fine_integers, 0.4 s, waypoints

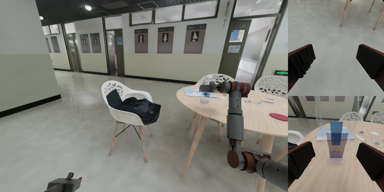R 920 -455 116, 90 -26 -35, -28 -96 0, 72. L 661 466 -434, 75 2 -66, -1 -100 -4, 72. Base. Camera 137 0 367, 94 0 -35, 0 -100 0
92020,-45491,11578,24288,-3422,16937,7191,66124,46575,-43350,-28334,353,-12737,7186,0,0,0

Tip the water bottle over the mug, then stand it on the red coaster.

96570,-46683,11644,24300,-3407,16955,7193,66123,46584,-43347,-28332,352,-12738,7185,-1,-2,0
